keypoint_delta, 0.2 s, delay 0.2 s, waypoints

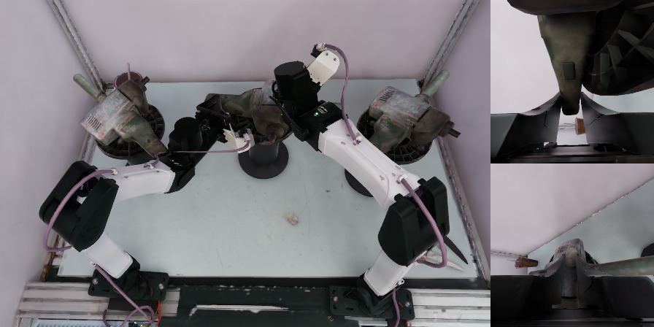R 87 659 626, 14 34 93, 84 46 -29, 24. L -98 729 632, 53 6 85, 11 98 -14, 39. Camera 967, -3 85 52, 100 4 0

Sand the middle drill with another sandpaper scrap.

R499508520518524489478500503 L500501500496460505504537494
